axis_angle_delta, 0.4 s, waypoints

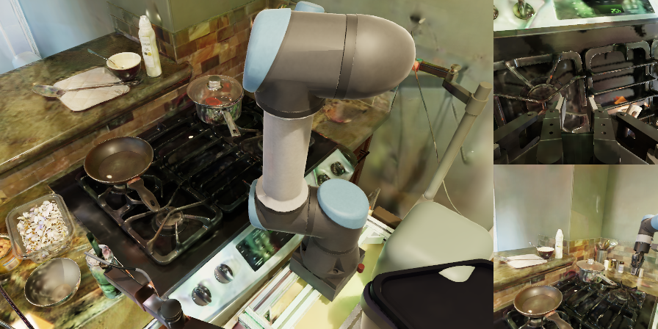R 191 344 407, -28 4 -96, -95 12 29, 27. Camera -534 -210 1052, 52 50 -69, 69 -72 0

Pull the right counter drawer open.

position: 1.5 -12.2 -5.4; rotation: 0.04 -0.01 -1.00 38.1; gripper: 2.7
